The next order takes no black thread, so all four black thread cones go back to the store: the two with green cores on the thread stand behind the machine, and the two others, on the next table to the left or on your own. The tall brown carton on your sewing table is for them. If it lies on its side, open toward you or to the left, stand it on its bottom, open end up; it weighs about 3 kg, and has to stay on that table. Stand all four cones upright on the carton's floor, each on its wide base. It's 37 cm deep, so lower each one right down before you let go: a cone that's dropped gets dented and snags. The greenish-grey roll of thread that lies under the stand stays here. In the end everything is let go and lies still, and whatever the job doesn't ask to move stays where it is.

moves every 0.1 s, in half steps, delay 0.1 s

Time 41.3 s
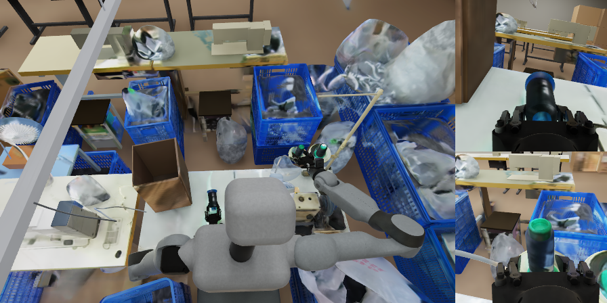C558 R591795432480550584597499523054e645719293 L469851379496525597598482509049e397787282

R502504500500500500460 L502498502500500500460
R502502500500500500460 L502498502500500500460
R500502498500500500460
R500502498500500500460
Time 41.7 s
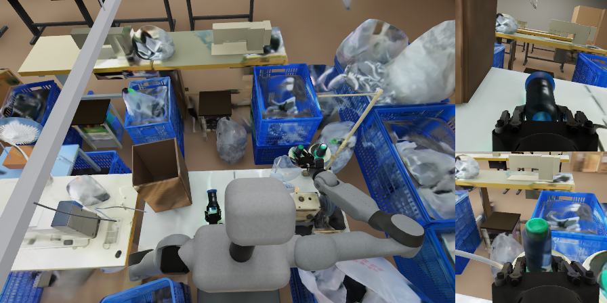C558 R591795432480550585597500523041e645719293 L469851379495525597598482509050e397787282

R500484498 L500468500
R500464498 L498438500502502502490
R498444502 L490418495505510510490e460464474
R495430508 L481414488508516519490e448450471
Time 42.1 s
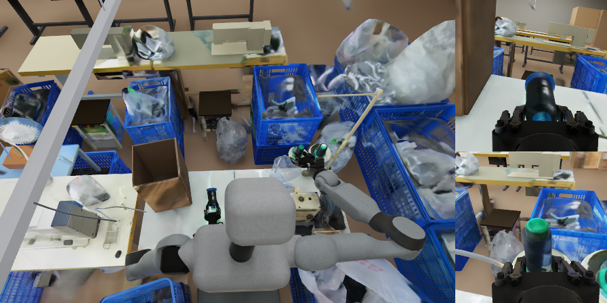C558 R592793431481552583597499523041e645720291 L469843379497524597599485507050e393783281

R489428507504496502490 L471422481510520523490
R486426505504494502490 L473426482512524527490
R472424504506490503490 L472430479514524529490
R456426500506486503490 L474432478512522527490
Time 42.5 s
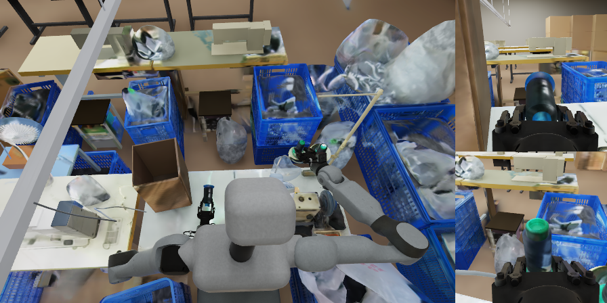C558 R588780431476551582596500528040e646722287 L463824376510514598599507489050e380768278

R448432500506482501490 L474434478512522527490e451414492
R442434499506480503490 L476432480512524529490e453406492
R438438497506478503490 L473434484512522529490
R432438496506476501490 L475430486512522529490
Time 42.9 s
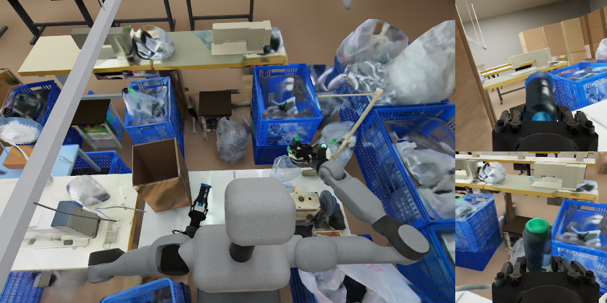C558 R578771430466550579592501539040e646722287 L458812372522510597593527476050e371751278

R432442492506478501490 L477430486512522529490
R431442490506478501490 L479430488512520529490
R431444486504478500490 L481432490511520531490
R433444484504478500490 L483430492513522531490
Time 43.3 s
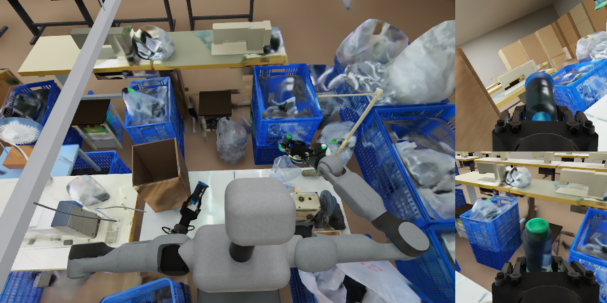C558 R563761426451549573583501555040e645720291 L452797369537508593578552464050e365725281

R431444480504478500490 L482428496513520531490
R434446478502480498490 L482430496511520531490
R434448474502480498490 L486432497511520531490
R436448472504480498490 L486434499512518529490
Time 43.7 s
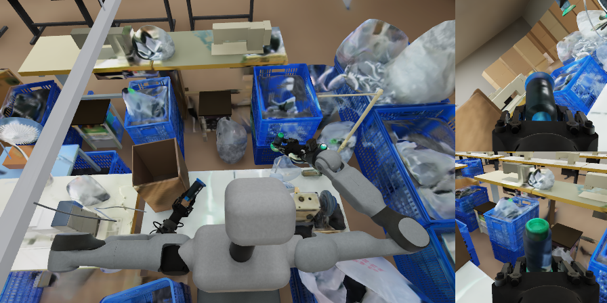C558 R552754422443549566576501565040e645718294 L449785368547510588560569460050e366703283

R457464482502488500490 L494456499508512519490e523422516
R458464480502488500490 L492456499508512519490e531418519
R450462474502486498490 L488448495510516527490
R460464480504490498490 L490460499506510519490
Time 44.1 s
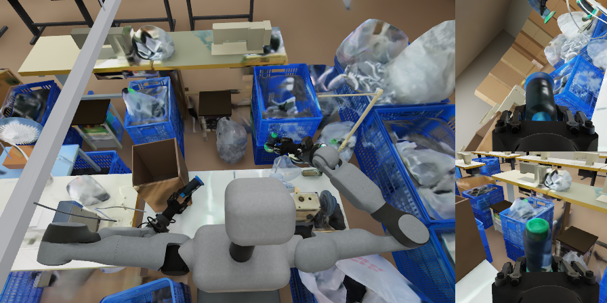C558 R543748417437550559569501573040e645716297 L447774368555513583543581459050e372684285

R467470485502490500490 L494462499507510515490
R469474485500490500490 L492458499508512519490
R471472487502492498490 L488458501508510521490
R481478492 L494472499505506512490
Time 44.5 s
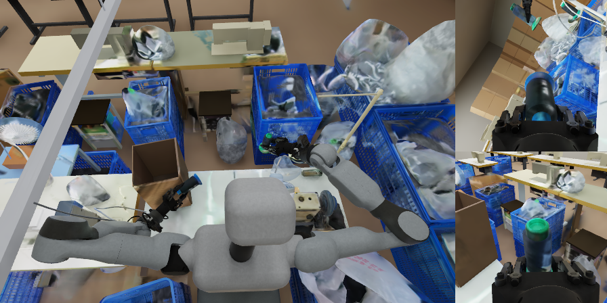C558 R536744414433550555564501577040e644713300 L445766367559516579528588461050e380669285

R483480492502496500490 L496478502503506508490
R487484493e498482502 L494480501503506510490
R486484495504496500490e498480500 L492480503505506510490
R488482495 L494484501503506508490
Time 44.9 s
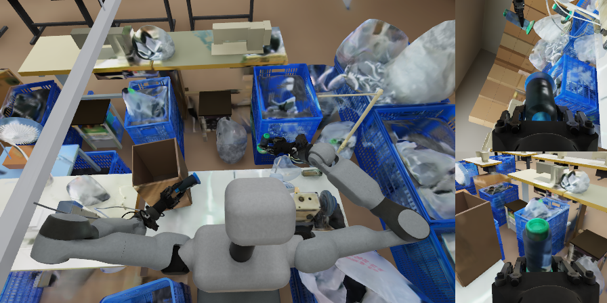C558 R533743412432551553562501578040e644711301 L444762367562519576519591462050e386661283

R490484497 L492486503503504506490
R490488497502498500490 L494488503503502506490
R492488495 L494488503503502506490
R492488495500496500490 L496488502501504506490
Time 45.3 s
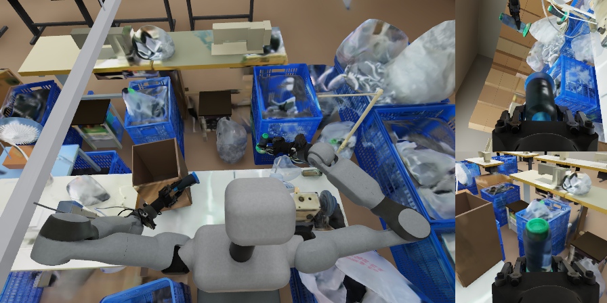C558 R532742412432550553561500579040e644710301 L443759367563520575514592464050e389658282

R492486495 L496488502501502506490
R496488502 L496494502
R498488502
R498490502
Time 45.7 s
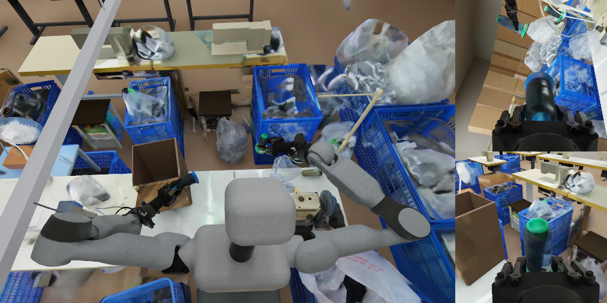C558 R531741411431551551560500580040e643709301 L442758368563522574510593464050e391656281

R498490502
R498490502
R498492502
R500494502
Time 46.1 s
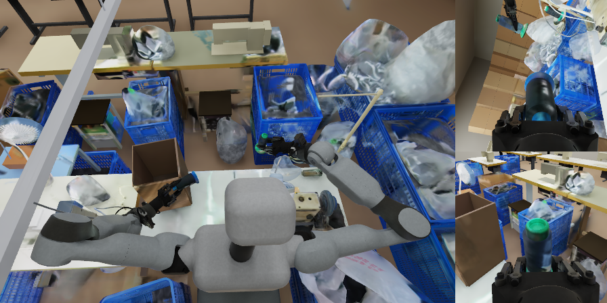C558 R531741411431551552560500580040e643709301 L442758368563522574510593464050e391656281

R500496500
hold
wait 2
L489484511503506508490
L478468520504512518490
